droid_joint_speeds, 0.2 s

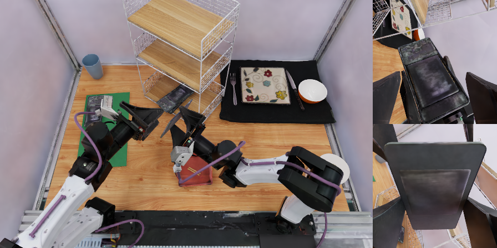R joints 59 92 34 74 3 -65, 268 56 272, 53 80 28, 22 -45 87, 75. L joints -23 43 32 8 13 -71, 261 117 299, 81 -59 -5, -15 -28 95, 87. Camera -162 5 971, 51 2 -86, 1 -100 -2

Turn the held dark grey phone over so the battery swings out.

[-0.03, 0.07, -0.02, 0.04, -0.07, -0.75, 0.61, 0.00, 0.00, 0.00, 0.00, 0.00, 0.00, 0.00]
